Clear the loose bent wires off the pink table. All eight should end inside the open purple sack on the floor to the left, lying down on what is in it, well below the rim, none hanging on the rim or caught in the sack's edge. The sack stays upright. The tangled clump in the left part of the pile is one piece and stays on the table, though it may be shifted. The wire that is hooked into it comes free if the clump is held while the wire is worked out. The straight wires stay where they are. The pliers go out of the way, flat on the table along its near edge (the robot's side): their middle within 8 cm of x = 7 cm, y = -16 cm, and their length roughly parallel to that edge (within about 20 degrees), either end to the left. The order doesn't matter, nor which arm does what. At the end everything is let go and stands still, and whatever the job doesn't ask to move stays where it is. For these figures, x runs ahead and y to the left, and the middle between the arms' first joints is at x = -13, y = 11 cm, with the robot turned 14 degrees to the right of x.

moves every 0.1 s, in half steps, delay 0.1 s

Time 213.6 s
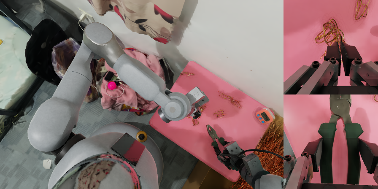C580 R585740232477588541587499550052e582647118 L564739274550586506552475418007e458677326

R424500507501454501490 L389488563489466477493
R425502506500454500490 L387496562488466479493
R425502503499454501490 L390500565489464477493
R435522505499460501490 L386512566490462487493e330500448
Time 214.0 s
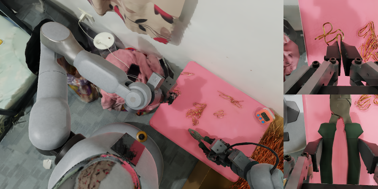C580 R571741233465588531565499576053e588647124 L541739290561578515567460437007e421679327

R449544502499470501490 L385520562489462494493e354490441
R469550497497484503490 L390522565489460500493
R490548496 L389528569489460505493
R499538496 L393532568490460507493
